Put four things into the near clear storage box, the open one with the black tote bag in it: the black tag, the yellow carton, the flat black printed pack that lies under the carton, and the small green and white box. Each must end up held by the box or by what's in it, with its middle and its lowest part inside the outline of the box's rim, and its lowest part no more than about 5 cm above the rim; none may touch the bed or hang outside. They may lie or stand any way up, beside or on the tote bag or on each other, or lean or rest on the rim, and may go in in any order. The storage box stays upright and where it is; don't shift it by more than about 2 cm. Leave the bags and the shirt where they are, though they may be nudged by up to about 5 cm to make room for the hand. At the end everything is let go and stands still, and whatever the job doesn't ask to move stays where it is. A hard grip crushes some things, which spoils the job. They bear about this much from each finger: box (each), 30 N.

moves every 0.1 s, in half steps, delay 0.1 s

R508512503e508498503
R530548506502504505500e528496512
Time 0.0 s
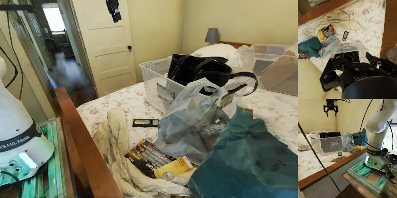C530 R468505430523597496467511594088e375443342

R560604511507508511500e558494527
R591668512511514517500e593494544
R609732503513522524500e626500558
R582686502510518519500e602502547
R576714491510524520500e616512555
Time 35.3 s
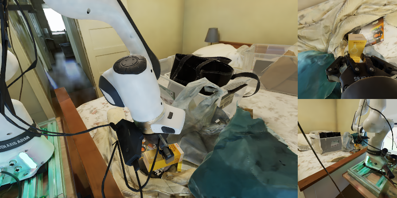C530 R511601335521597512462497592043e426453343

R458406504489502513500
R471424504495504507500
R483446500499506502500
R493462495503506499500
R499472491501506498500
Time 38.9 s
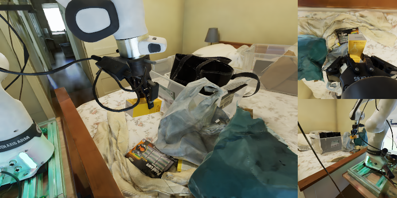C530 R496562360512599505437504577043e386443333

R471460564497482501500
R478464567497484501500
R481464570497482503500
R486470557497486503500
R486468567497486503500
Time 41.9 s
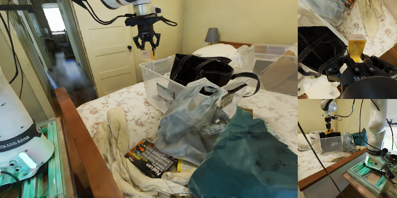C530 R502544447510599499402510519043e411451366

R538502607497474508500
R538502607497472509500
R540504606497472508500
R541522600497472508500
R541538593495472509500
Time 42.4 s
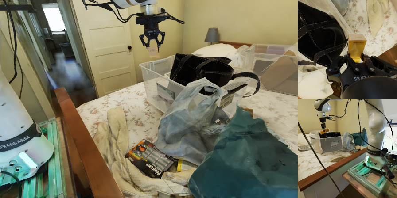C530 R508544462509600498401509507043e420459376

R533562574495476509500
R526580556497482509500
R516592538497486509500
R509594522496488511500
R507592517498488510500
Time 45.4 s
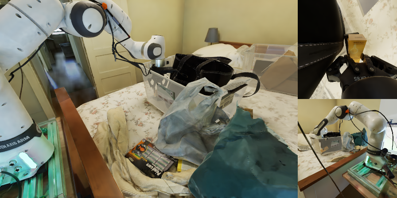C530 R513613471499599488400498491045e440498397

R502506513508496503508
R502504513508496503500
R500504513507498505500
R500504513507498505500
R501504509507498505500
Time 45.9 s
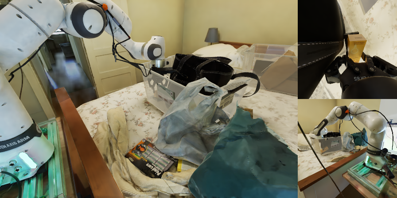C530 R513613472499599490400498491053e440499397

R502504507506498502500
R501504504
R497502501
R496502501
R496500501
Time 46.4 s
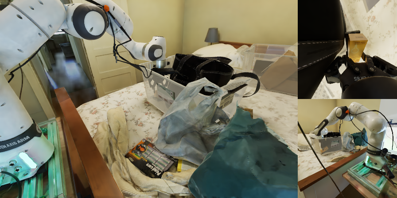C530 R513614473498600492401497490053e441499396

R496500501
R496500499
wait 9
R500496500
R500496500
R501496498
R501496498
R501496498
R501496498
R501496498
hold
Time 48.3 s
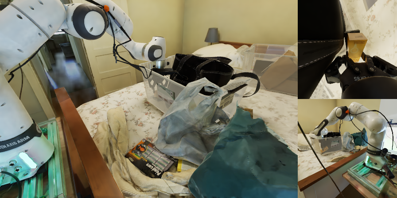C530 R513614473498600493401497490053e441499396

hold
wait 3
R500452500494500500500
R503402503489500500500
R501358503494506498500
R501332503501514496500
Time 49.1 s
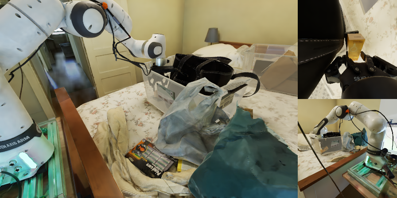C530 R513605474498600491401497489053e439494395

R496328494508526495500
R487334483511532493500
R478342473510542495500
R472346466508548496500
R466354458508554496500
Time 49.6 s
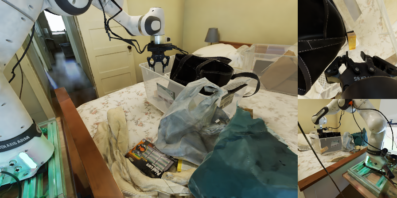C530 R514576475503600498400503504053e434479390

R464362453508556496500
R457390436508558496494
R452414421507556498494
R450450408505552498500
R454474405506546496500
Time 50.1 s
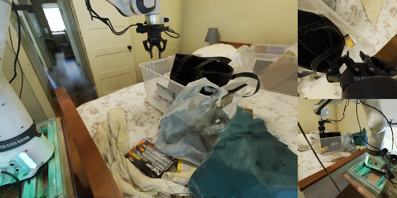C530 R509552466505600503407504536047e424463379

R456492405506542494500
R455502407506540494500
R454502409509538493500
R456500410509536493500
R458496410509536493500
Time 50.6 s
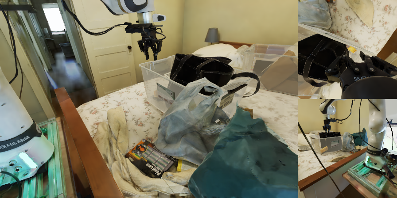C530 R502551448508600504419504559047e413451367

R458492410507536492500
R462492412507536492500
R466494411508536490500
R475496410508536490500
R480498408506536489500
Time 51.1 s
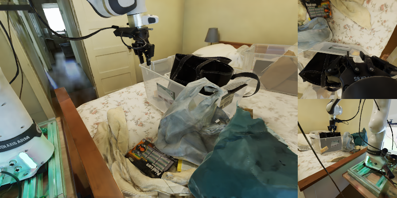C530 R495552431511599507434502575047e402445355

R487500406504536489500
R493502408505536487500
R497506409505536487500
R501508409505536487500
R507510409504536489500
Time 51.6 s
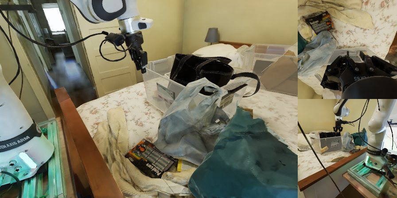C530 R490555413515599508453500588047e393443344

R513512411504536489500
R519514413504536489500
R522516415502536488500
R527518414502536488500
R531520415502534488500
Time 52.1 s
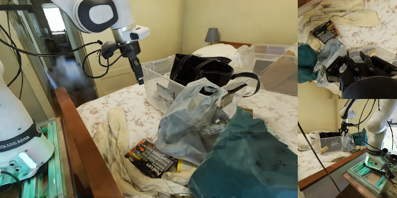C530 R490561394520598508477497597047e387443338

R532520416502534488500
R534522417502534488500
R536522417502534488500
R536522417502534488500
R541524417504534489500
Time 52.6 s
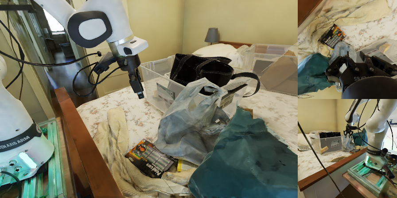C530 R492567379524597507496494600047e386443336

R543526418503534491500
R549532418503536491500
R555536420501536492500
R561542424501536492500
R567548426501534492500
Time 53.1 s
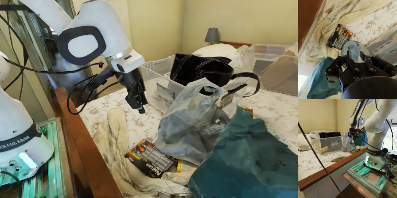C530 R495574362530595505521488597047e390443337

R572552430500524494500
R576556432498514495500
R583556436497506497500
R592558440
R600560442494496498500
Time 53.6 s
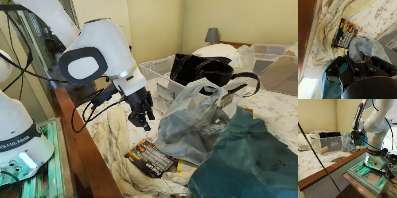C530 R501583351532595504532486594047e401444339

R604564446494494500500
R607568456494494500500
R608570465496494499500
R591554484496494499500
R587552489499494497500
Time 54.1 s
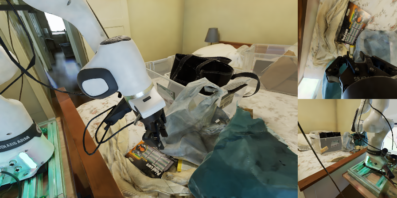C530 R511593339532595501533488594047e418449342

R582546496501494498500
R580542497501494498500
R570532500501494498500
R566530500501494498500
R563528503501494496500
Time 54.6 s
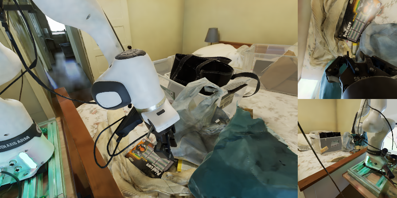C530 R518599335531595500533489594047e428454340

R560526505503494497500
R557526506503494497500
R556524505
R553522506
R552520508
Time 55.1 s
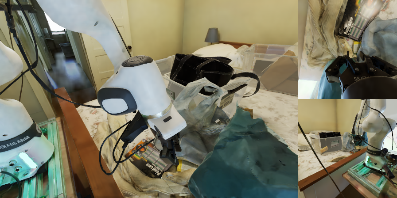C530 R522603333531595500532489594047e432457338

R552520508
R549518511
R544514514
R541512517
R538508518
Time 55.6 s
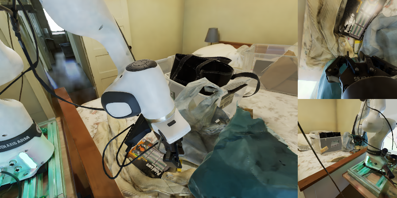C530 R524604332531595500532489594047e435458338

R538508518
R536506517
R532508512
R523508506
R513506500
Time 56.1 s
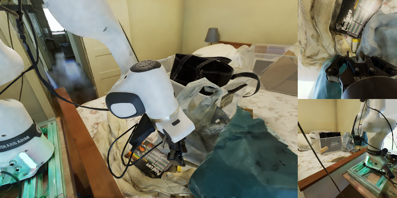C530 R528605334532595502531488594047e437460337

R504502499
hold
R497496501
R495494502
R495496502
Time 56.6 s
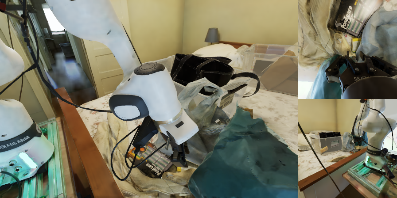C530 R529606334532595502530488595047e438461336

R496496501
R496496501
R496496501
R496496501
R496496501
R496496501
R496496501
R496496501
R496498501
R496498501
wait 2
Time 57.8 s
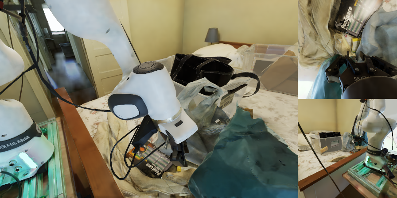C530 R529605334533595502530488595047e438461336

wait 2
R504506501
R508512503
R509514503
R511520504
R514524503
R516528504
R520530503
R526532505
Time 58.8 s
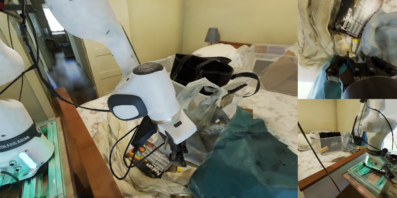C530 R528606334532595502530488595047e438461336

R528530504498498499500
R528530504
R529532502
R528530499
R529532498
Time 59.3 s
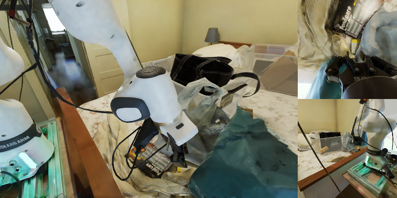C530 R530609335532595502529488595047e440463337

R529532498
R529530498499498497500
R529532498
R529532498
R526532499
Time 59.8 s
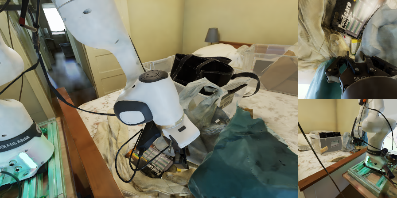C530 R531612336532595502529488595047e443465337

R526532499
R527532501
R527530501
R526532503
R528532504
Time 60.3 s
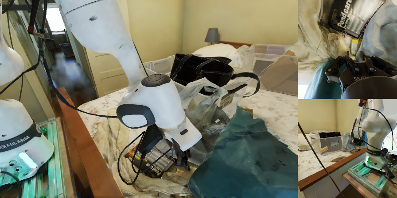C530 R533614336532595502529488595047e445467337

R526532505500498500500
R527532508
R527534508
R524532509
R524532509
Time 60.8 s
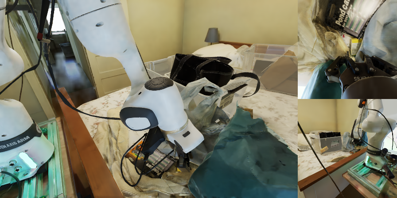C530 R534617336532595503528488595047e447470337

R524532509
R523532508
R523532508
R523534506
R523532506
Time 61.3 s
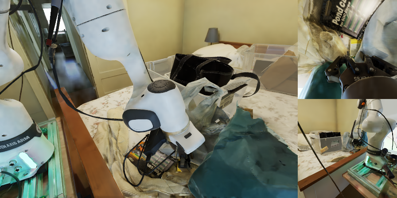C530 R536620338531595503528488595047e449472337

R525534507
R525536507
R525534507
R526536505
R526538505
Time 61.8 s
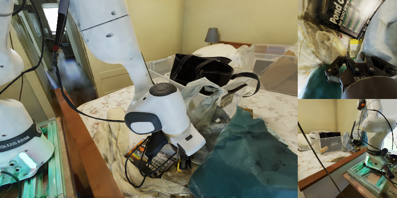C530 R537622338531595503528488595047e451474337

R524536504
R519534500499500497481
R516530497499500497481
R513528494499500497484
R512524490498500499493
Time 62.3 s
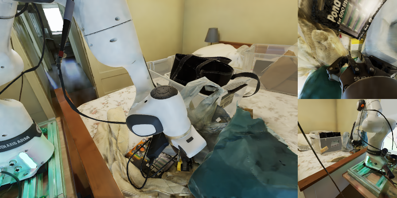C530 R538624338532595503528488595031e452476337

R512520491
R513518492
R513518492
R512518491
R512518491
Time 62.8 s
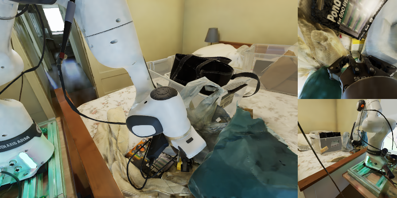C530 R538624338532595503528488595028e453476337

R512518491
R511518493
R508514495
R505508498
R504502499
